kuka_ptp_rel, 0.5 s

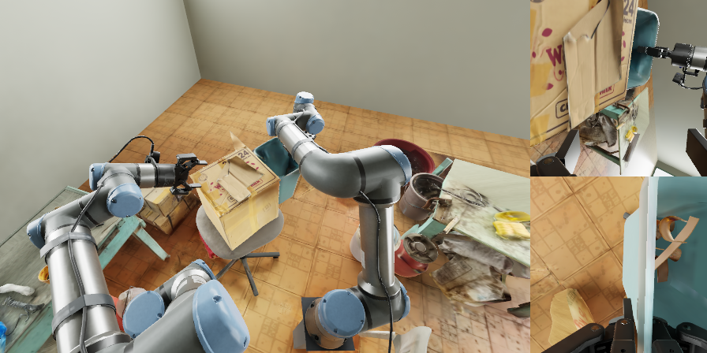R joints -76 -126 -70 -76 97 156, 718 -202 249, -8 11 -99, -59 79 14, 7. L joints -51 -60 -126 -97 32 4, 414 152 456, 45 -73 -51, 41 -34 85, 88. Camera -109 -67 1075, 64 0 -77, -1 -100 -1

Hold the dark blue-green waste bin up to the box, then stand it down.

R: PTP_REL {A1 -0.28, A2 0.14, A3 -0.48, A4 0.31, A5 -0.04, A6 -0.44}
R: GRIP(0.0)
L: PTP_REL {A1 1.61, A2 0.61, A3 1.99, A4 -4.99, A5 0.45, A6 2.88}
L: GRIP(87.5)
